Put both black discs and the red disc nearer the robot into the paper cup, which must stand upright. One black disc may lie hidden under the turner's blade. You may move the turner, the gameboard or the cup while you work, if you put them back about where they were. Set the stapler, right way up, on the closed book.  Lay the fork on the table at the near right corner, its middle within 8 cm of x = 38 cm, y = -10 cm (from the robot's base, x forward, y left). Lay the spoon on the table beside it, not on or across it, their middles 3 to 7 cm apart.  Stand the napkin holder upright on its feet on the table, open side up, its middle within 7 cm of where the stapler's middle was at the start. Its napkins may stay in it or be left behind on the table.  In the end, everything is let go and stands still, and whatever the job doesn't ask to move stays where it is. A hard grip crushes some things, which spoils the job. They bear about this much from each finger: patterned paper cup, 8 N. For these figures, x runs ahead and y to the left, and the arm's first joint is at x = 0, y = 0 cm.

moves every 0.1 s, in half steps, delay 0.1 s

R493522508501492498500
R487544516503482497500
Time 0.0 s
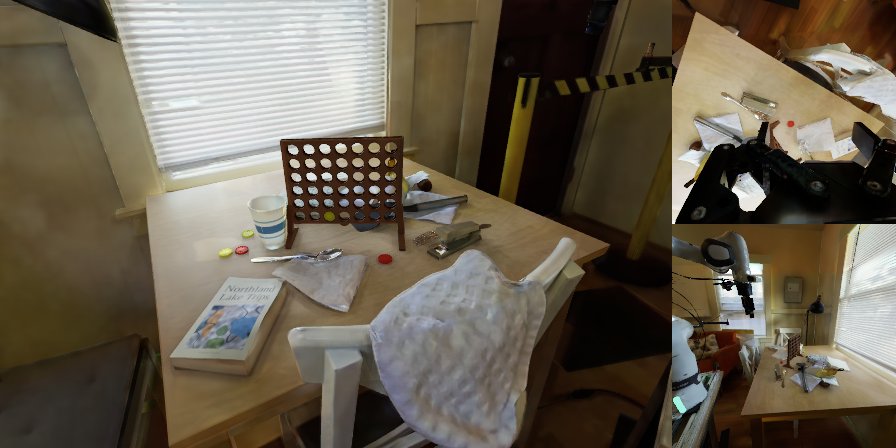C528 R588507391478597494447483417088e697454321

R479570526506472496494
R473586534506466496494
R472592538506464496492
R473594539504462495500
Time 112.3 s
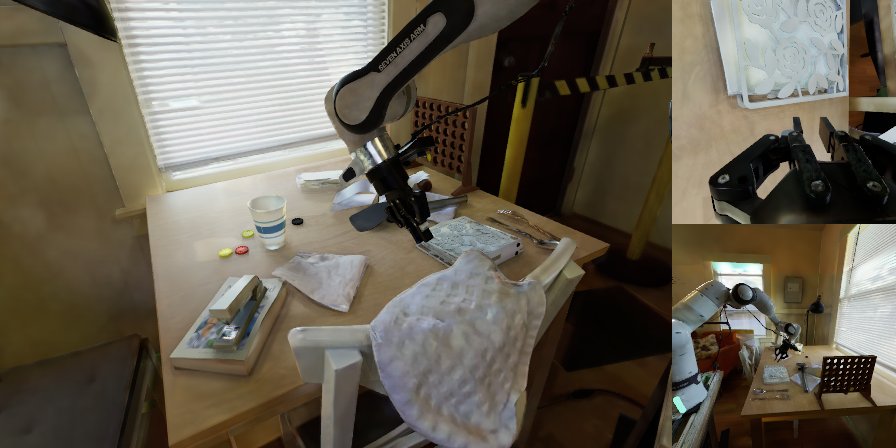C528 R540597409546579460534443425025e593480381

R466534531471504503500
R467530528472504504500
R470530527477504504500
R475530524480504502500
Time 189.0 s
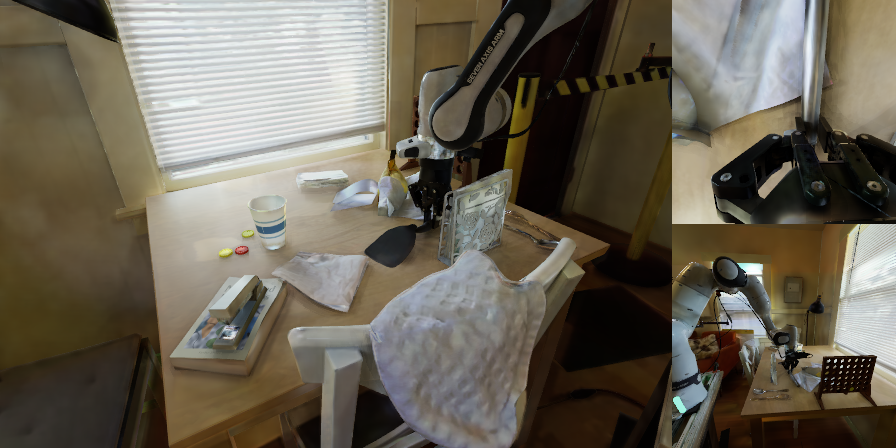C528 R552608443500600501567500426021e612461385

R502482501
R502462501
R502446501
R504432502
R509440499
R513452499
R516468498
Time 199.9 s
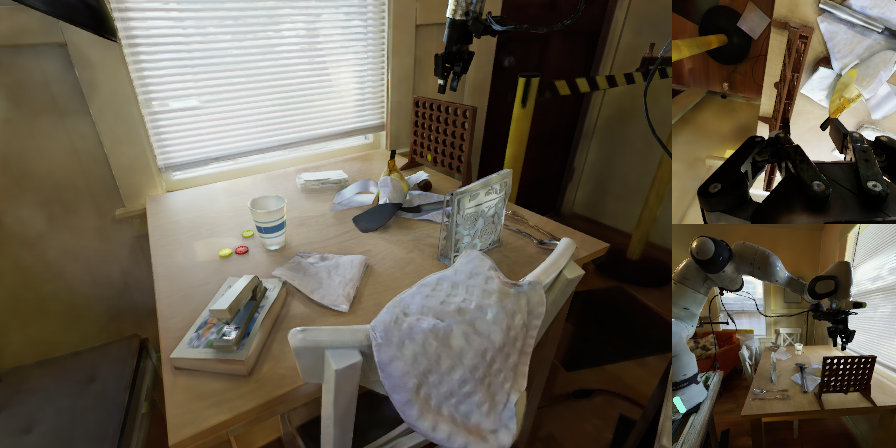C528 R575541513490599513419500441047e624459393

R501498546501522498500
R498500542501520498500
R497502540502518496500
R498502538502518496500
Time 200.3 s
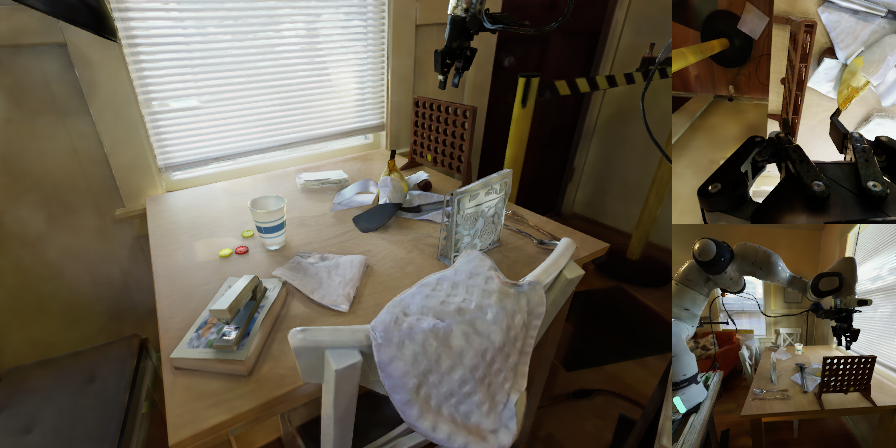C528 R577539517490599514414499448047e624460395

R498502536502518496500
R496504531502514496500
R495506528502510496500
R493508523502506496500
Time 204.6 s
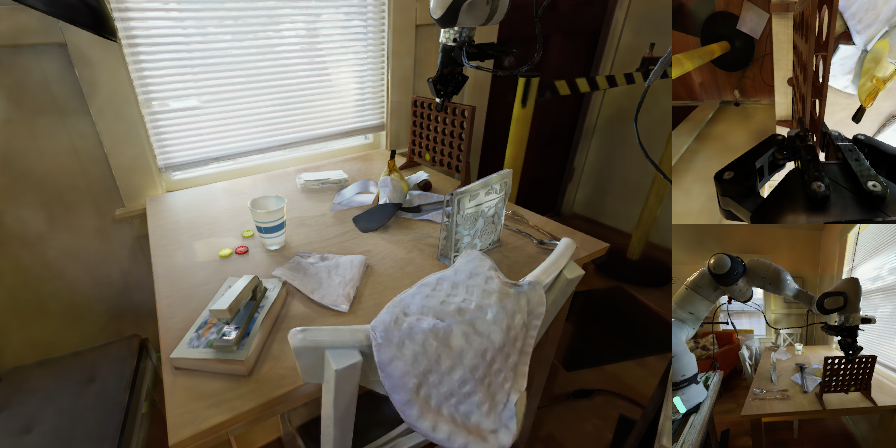C528 R576555524493598516410500457015e619469402

R501506503
R501506503
R502506501
R502506501
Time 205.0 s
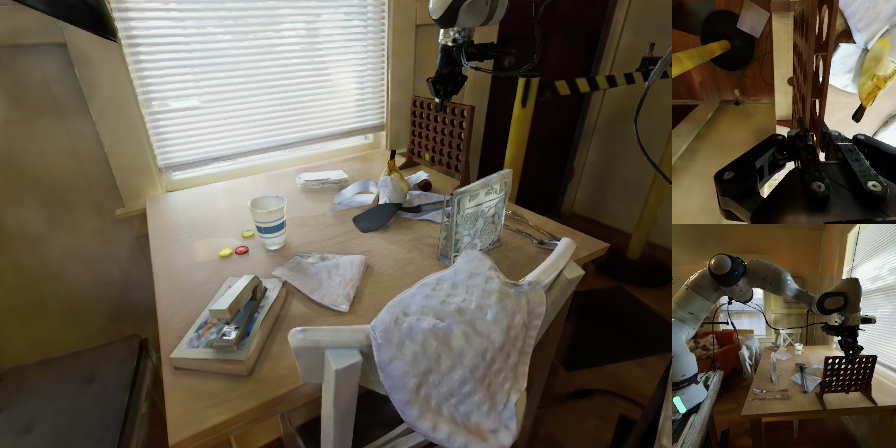C528 R575555525493598516410500457015e619470402

R503506499
R503506499
R503498497
R503490497
R503476497
R503460497
R505438498
R506416496
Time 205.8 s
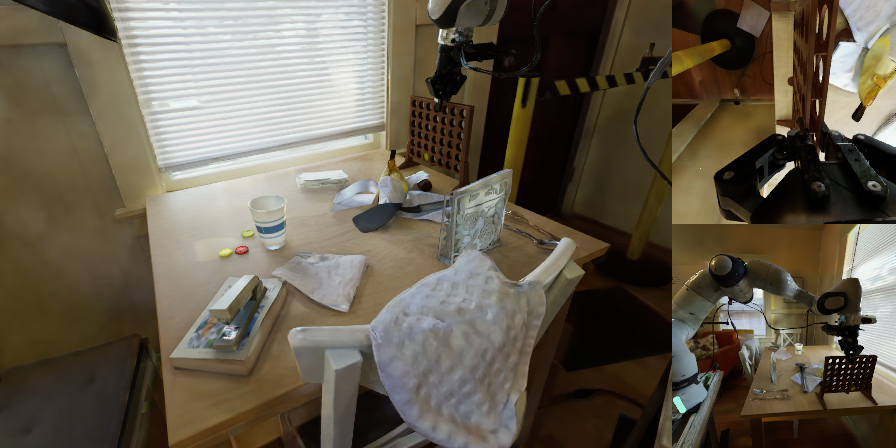C528 R575555525493598516410501456015e619470402

R508404497
R510402496
R514418493
R516436492
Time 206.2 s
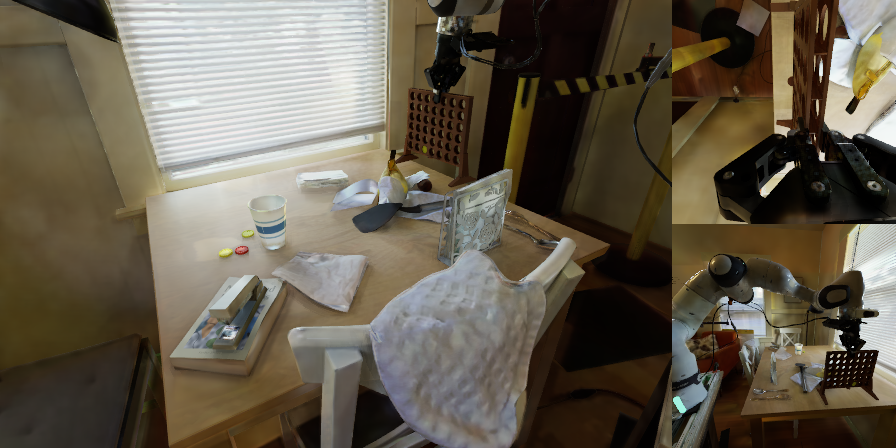C528 R573548526492598516411500455015e619470403

R518448488
R518456488
R516456487
R516456487
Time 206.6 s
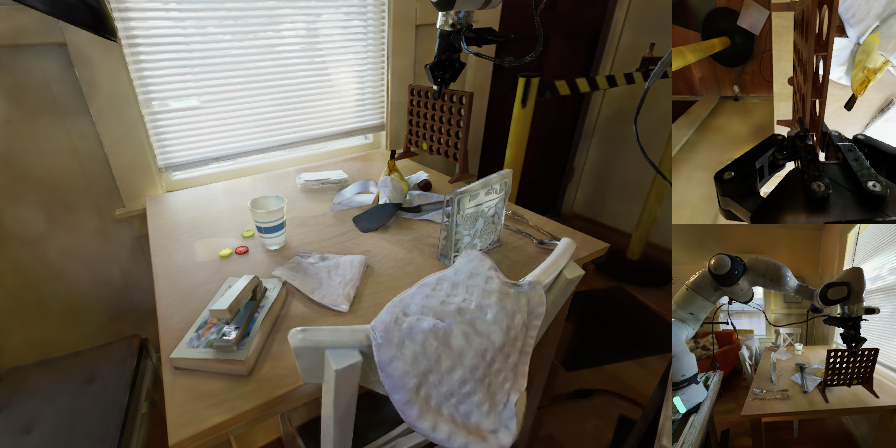C528 R574546526492598516411500455015e619470403

R513460488
R509468489
R504482491
R500498494
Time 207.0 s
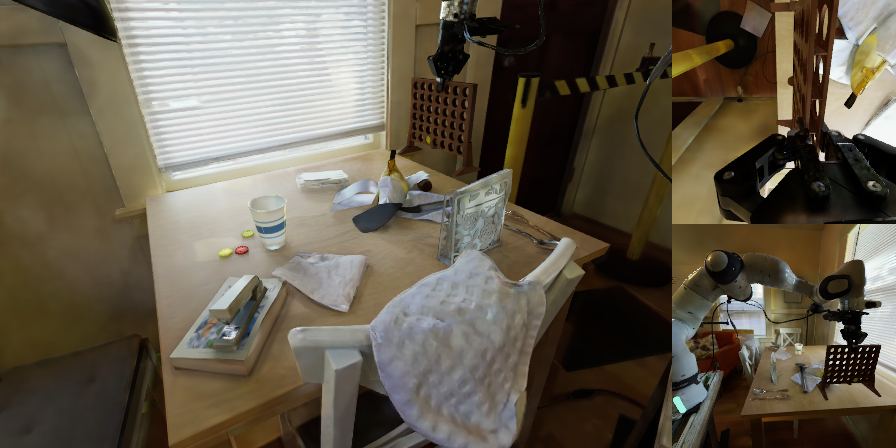C528 R576540525493599516410501457015e620468402

R500510496
R499514497
R501512498
R501506503
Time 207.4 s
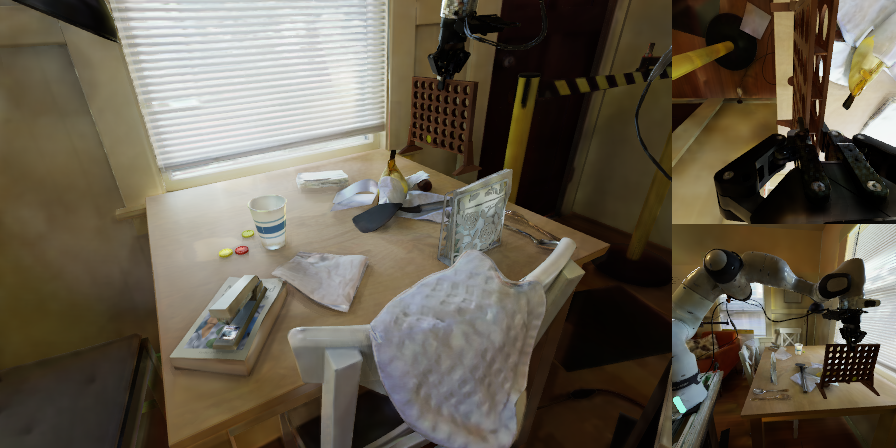C528 R575540524494599515410501457015e621468401

R500502504
R500500506
R498500506
R498500506
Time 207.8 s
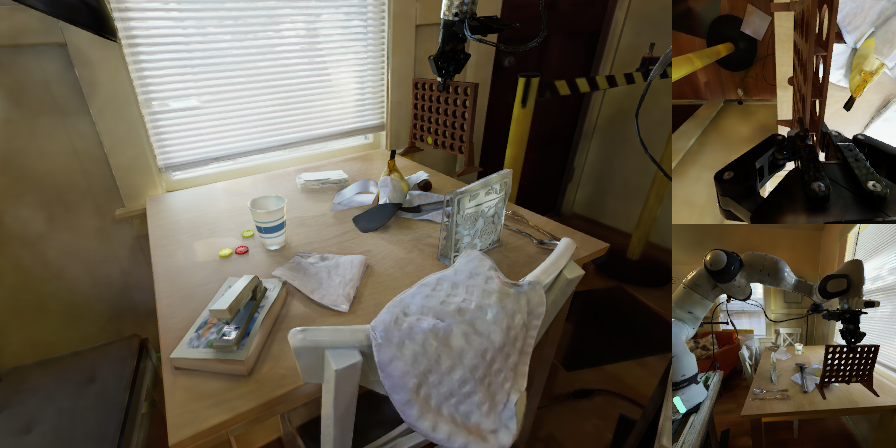C528 R576541524494599515410501457015e620467401

hold
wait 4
R500478500
R500454500
R498426499
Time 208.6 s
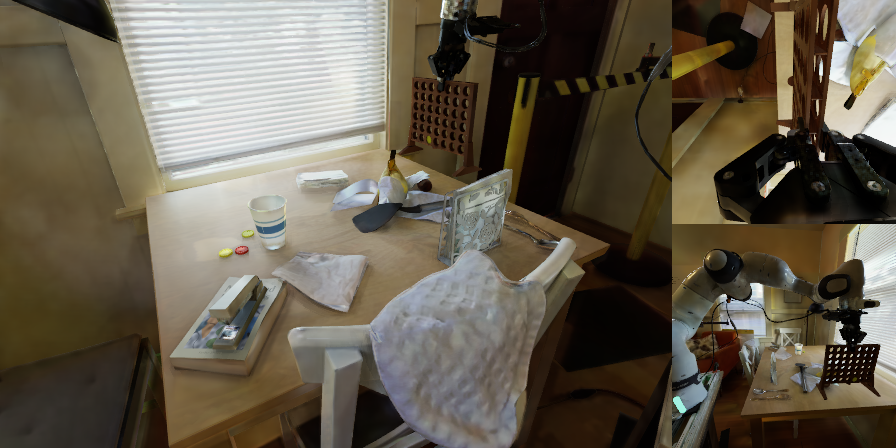C528 R576540525494598516410501457015e620467401

R498402495
R489394480497494501490
R480398470497492501490
R466422452496484500490
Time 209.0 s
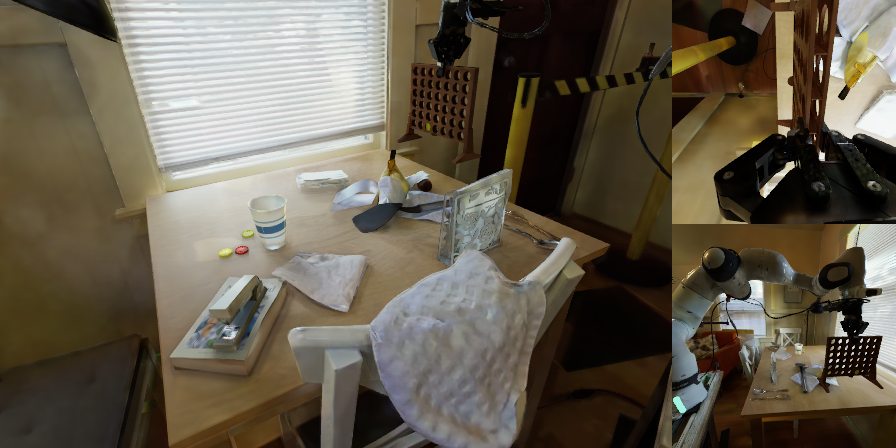C528 R574529525493598517410501456015e621466400

R454446438496478498490
R444470425496472498490
R438486419496470498490
R440496413494468498490
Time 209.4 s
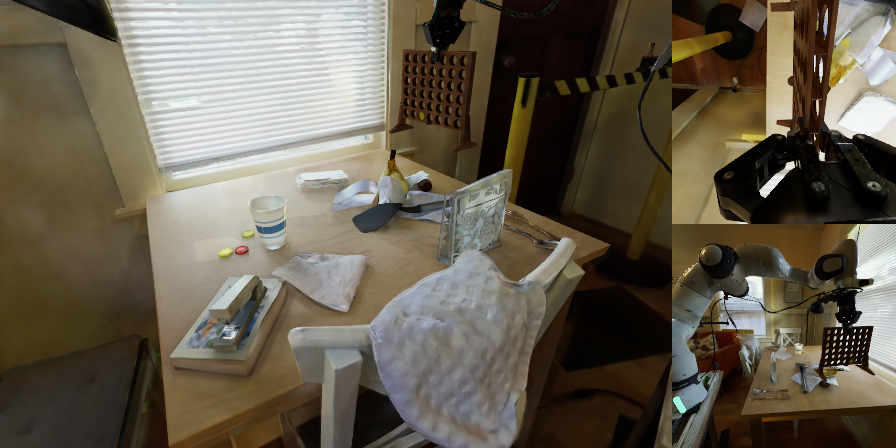C528 R567521518492598517414502449015e621463396

R443496412496466500490
R445494413497466501490
R445492413497466503490
R445492413497466503490
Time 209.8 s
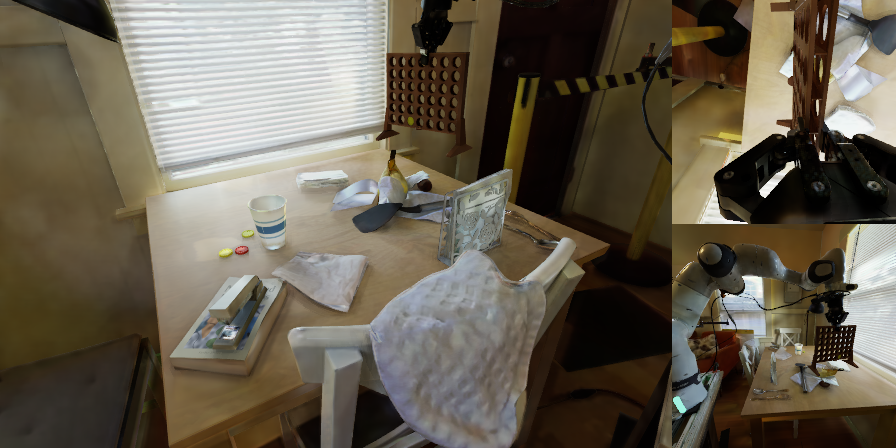C528 R557521507491598515422502437015e620460391

R445490413497466503490
R444492415499466502490
R445492417499466502490
R443492416499466502490
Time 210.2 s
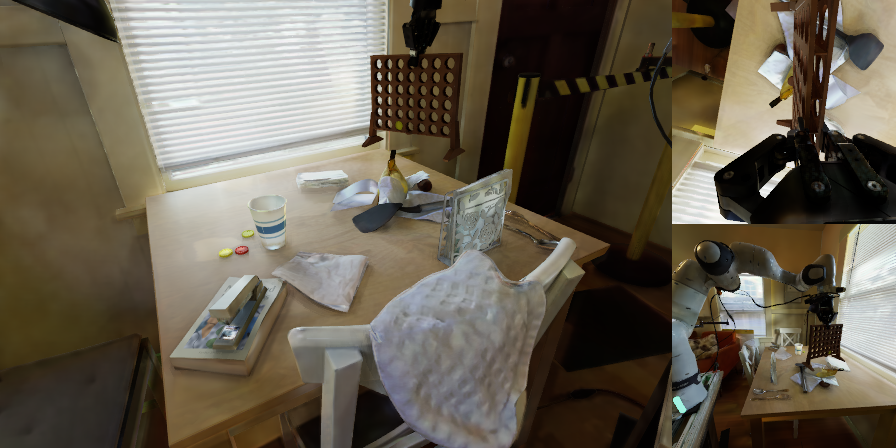C528 R548521496489599512432502427015e620457386

R445490417499466502490
R445490417499466502490
R444490419499466502490
R446490420499466502490
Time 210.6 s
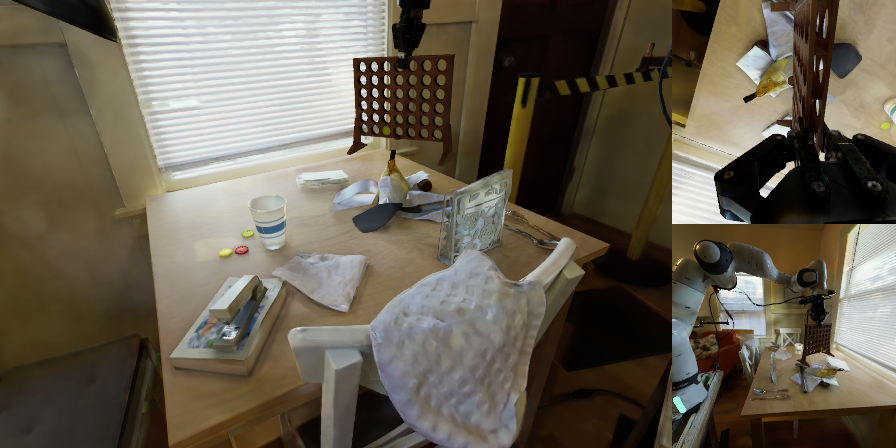C528 R538521485487599510444501417015e620455382

R446490420499468502490
R448490421499468502490
R449490419499468502490
R451488418501470503490
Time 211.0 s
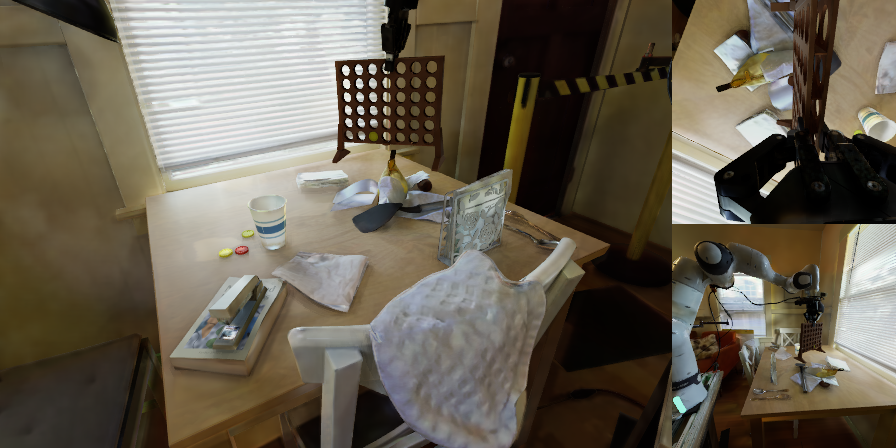C528 R529521474486599508456501410015e619454379

R451488418501470503490
R455488415501472503490
R457490414499474502490
R462490413499476502490
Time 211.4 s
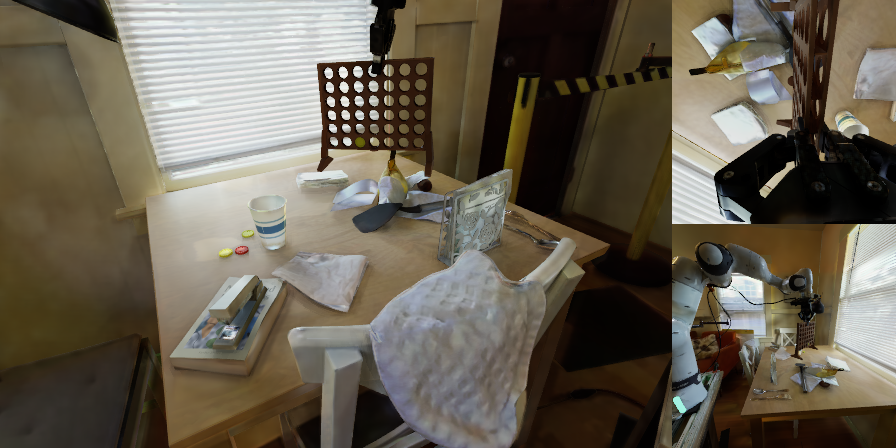C528 R520521462485599506467501405015e618453376

R464490412499476502490
R464492412499476502490
R467492411499476502490
R467506416501478503490
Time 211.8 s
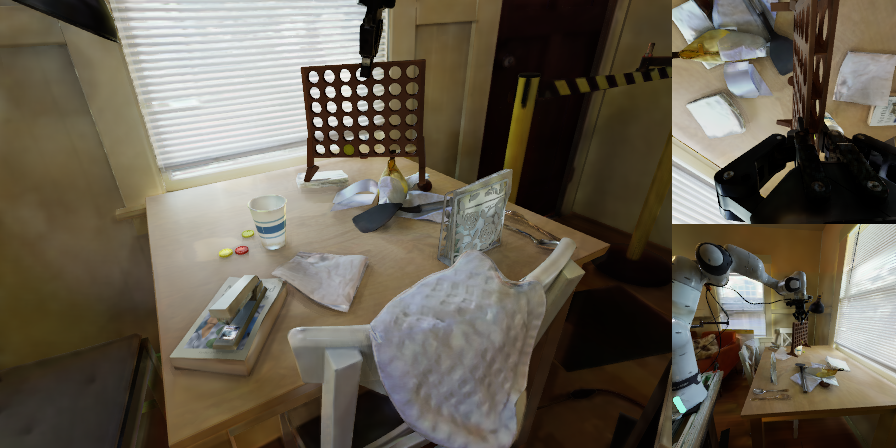C528 R513521449484599504477500403015e618451373

R470518419501480503490
R478540433502482501490
R483558446500486500490
R495572465500490500490
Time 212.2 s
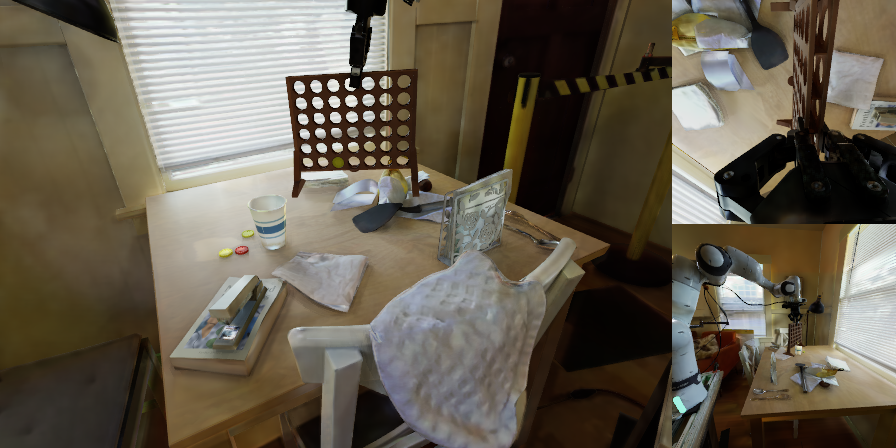C528 R507525438484599503485501401015e618451370

R499582482499492502490
R502586494499494502490
R500584500
R496562498
